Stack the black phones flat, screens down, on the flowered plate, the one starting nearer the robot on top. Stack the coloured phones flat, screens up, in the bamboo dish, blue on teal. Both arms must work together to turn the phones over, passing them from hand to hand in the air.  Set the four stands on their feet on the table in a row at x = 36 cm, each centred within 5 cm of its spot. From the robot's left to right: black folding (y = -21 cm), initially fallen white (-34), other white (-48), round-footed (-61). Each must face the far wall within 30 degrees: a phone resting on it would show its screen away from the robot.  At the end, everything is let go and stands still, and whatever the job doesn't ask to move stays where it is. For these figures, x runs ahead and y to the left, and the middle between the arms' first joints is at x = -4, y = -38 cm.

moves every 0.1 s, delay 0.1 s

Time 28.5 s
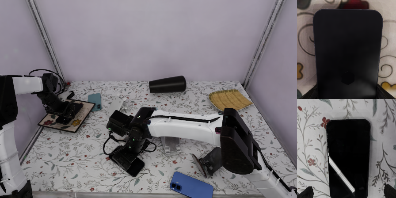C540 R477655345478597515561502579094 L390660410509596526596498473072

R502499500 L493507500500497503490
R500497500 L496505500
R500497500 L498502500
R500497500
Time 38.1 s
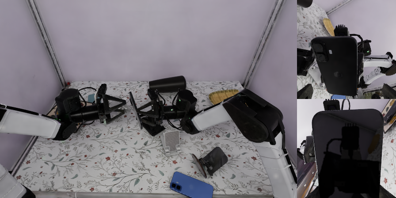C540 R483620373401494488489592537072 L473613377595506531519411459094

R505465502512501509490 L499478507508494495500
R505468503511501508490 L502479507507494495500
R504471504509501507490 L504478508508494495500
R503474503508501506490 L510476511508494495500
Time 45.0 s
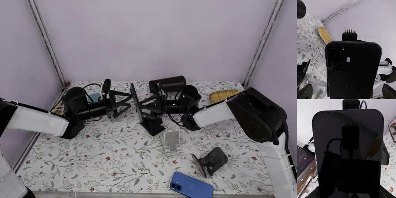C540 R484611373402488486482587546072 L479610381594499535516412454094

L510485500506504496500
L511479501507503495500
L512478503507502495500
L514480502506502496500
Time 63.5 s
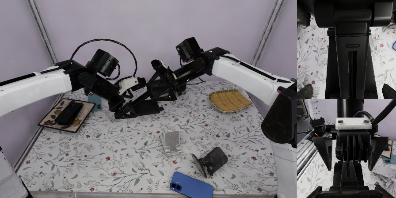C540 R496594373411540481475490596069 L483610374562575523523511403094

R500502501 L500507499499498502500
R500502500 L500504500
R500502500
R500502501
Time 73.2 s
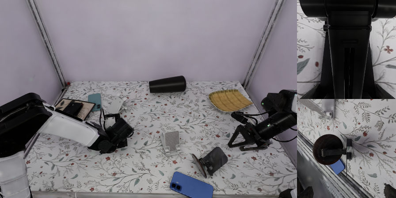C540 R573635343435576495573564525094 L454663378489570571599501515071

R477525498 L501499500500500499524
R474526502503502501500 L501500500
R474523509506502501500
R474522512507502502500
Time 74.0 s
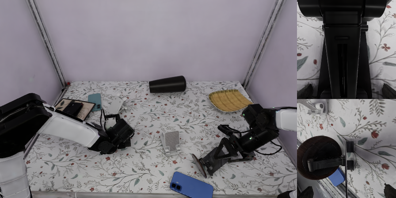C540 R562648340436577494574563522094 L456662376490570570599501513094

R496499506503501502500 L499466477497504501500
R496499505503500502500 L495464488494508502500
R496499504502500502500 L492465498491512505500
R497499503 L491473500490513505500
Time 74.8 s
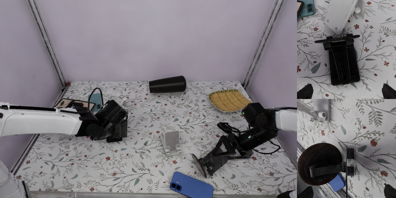C540 R561648342435576497573564523094 L455640379500575566600503497094

R500500499500499500460 L495478517487524506500
R501500500500500500460 L497481513488522505500
R501500500500500500460 L496482518487523505500
R501500500500500500460 L496489520485524506500
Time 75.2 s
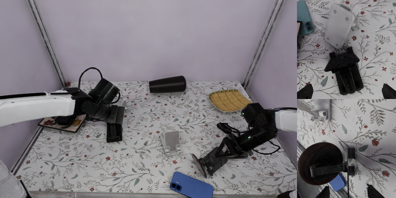C540 R561648342435576496573564524034 L453630387507579561598505482094

R501500500500500500466 L498496516485522506500
R501500500500500500485 L497496519485523505500
L496496519484524505500
L498497515486522504500
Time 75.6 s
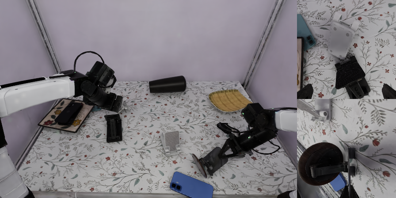C540 R561648342435575496573564524002 L453625397512584552594507466094

L498498520485523504500
L497501519484524504500
L499502516485522503500
L498509519485522503500
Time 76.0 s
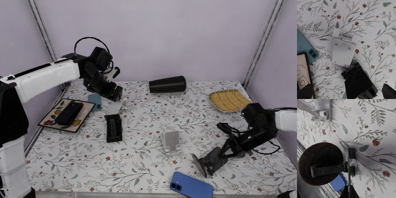C540 R561648342435575496573564524002 L453621409517588544587508451094

L498515517483524504500
L501514513484521502500
L501519505486517501500
L499524489486512501500
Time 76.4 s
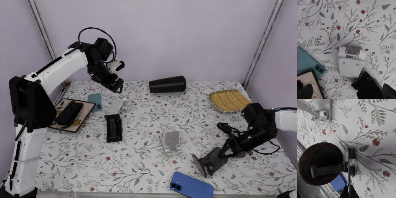C540 R561648342434575496573564524002 L453624420519592535578508438094

L502520488489510500500
L504517495492508498500
R500491500 L505516499493507497500
R500481500 L505517500493507497500
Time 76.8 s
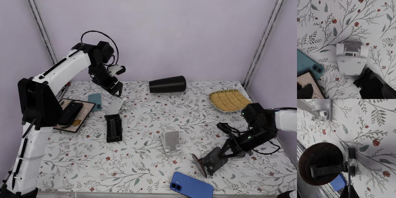C540 R561648342434575496573564524002 L453628419518594529575507434094

R500471503505496496498 L505516499493506497500
R500461507510492493498 L505514498493506497500
R498456516517487492498 L503512496494505497500
R496457521520484490498 L503510495494505497500
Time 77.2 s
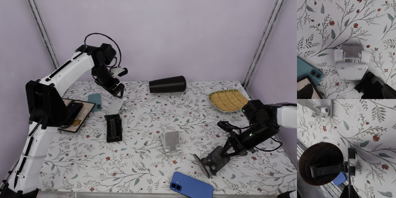C540 R562642343439579495575559531002 L454631421518594528573506432094

R496464524520483489498 L502509493494504497500
R496469526520483488498 L502508493494503497500
R496474530520483488498 L502508493494503497500
R497477532520484487498 L502507493494503497500
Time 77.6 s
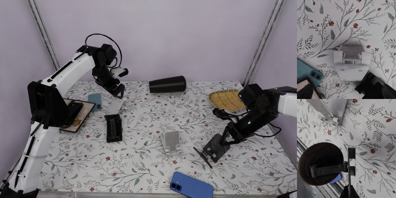C540 R560633349449586500573543553002 L454631421518595527572506431094

R497478535521484487498 L502506493495503496500
R496478538522483487498 L502506493495503496500
R495479540523483487498 L501506493495503497500
R495480542523483488498 L500504495496502498500
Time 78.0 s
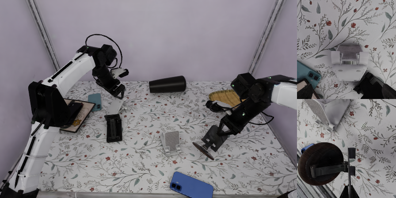C540 R560630357460591506566524571002 L455632421521595525571503430094

R495482542523483488498 L499504496497501499500
R495481545524483488498 L500503498
R494482547526483488498 L500502499
R492481550527483488498 L500502500
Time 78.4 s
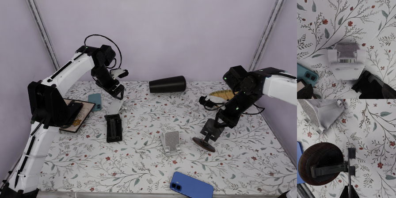C540 R559629365469594513553506584002 L455632419522595522571500429094

R492482552528483489498
R491482554528483489498
R491483555529483489498
R490484555530483489498
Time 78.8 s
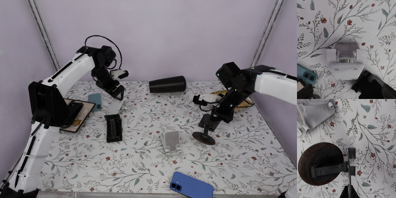C540 R558630375477595522536487592002 L455634419522595521570500429094

R489486555531483490498 L500497501
R489488555531483490498 L500497501
R490496550531483490498 L500497501
R492505544530483489498 L500497501
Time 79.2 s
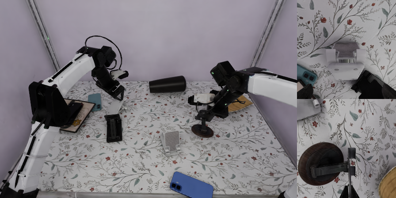C540 R557631385481591537516466592002 L455634419522595521570500429094

R494504532523488492498 L500497501
R494502527519493495498 L500498501
R493497527517497499498 L500498501
R493494524515499501498 L500498501
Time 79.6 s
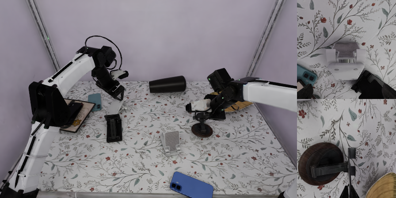C540 R556638388483588544501456590002 L455634419522595521570500429094

R494497520513500501498 L500498501
R494496519512501502498 L499498501
R495494518511502502498 L499498501
R495494518511502502498 L499498501
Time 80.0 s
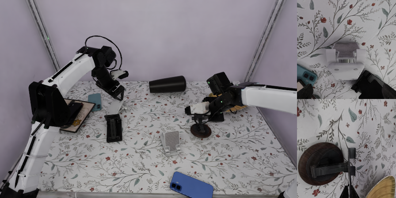C540 R556642389482587545499454589002 L455634419522595521570500429094

R494493518510502502498 L500498501
R494495517510502502498 L500498501
R495498517510502501498 L500498501
R495501517510502501498 L500498501
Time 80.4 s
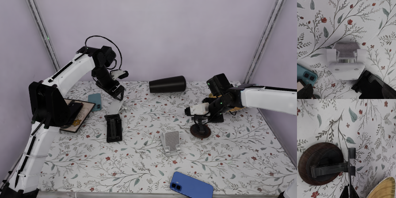C540 R556642389482587546499453588002 L455634419521595521571500429094

R495501517510502501498
R495501517509502501498
R495500517509503501498
R495500517508503501498
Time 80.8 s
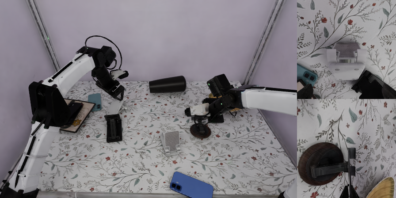C540 R556642389482586547498452588002 L455634419521595521571500429094

R495500517508503502498
R495500517508503502498
R495500517508503502498
R495500517508503502498
R495500517508503502498
R495500517508503501498
R498500509504502501498 L501509501
R500500500500500500498 L501520501
R500500500500500500540 L502531501
R501500501500500500540 L503533503
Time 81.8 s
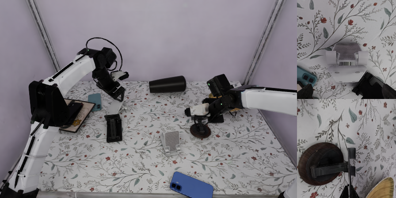C540 R556642389482586547497452588009 L454639419521596520571499429094

R500500502501501500540 L505528507503500499500
R499499503501501501540 L505525509504500498500
R498498504502502501540 L504517506503500499500
R500498504502502501535 L502507504503500499500
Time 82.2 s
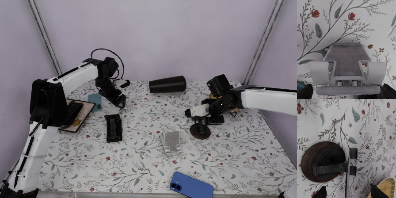C540 R556643388482587546496453588080 L455649421521596520571499429094

R499498504502502501515 L501499502
R500498504502502501508
R502490499 L499501497
R504481494 L498500496
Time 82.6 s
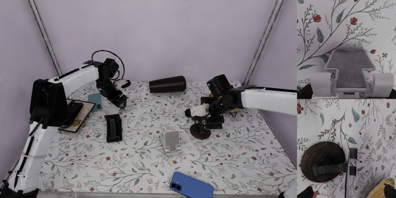C540 R556642389482587546496452588094 L456649422522595522571501429094

R505475490498503506500 L498499496
R505468486494505512500 L499498497
R502465486491506518500 L500497499500500500460
R499463489488507523500 L500498500500500500460
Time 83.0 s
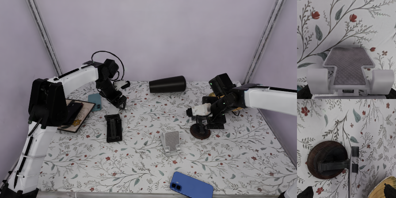C540 R558640385478588542501457590094 L455649421522595522571500429082

R494461492488507526500 L500500500500500500460
R490461491487507528500 L500501500500500500460
R487461490486507528500 L500501500500500500460
R484461490486506529500 L500501500500500500460
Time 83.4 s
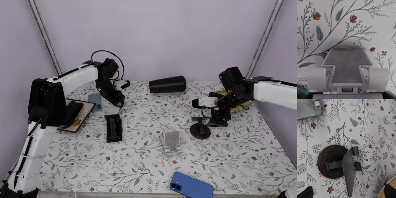C540 R558634384463587534517471594094 L455649421521595522571501429066

R483459492486506529500 L500491500
R482461492486506529500 L500482500
R482463493485506529500 L502468498498501493490
R481465494484506529500 L505455498497501486490
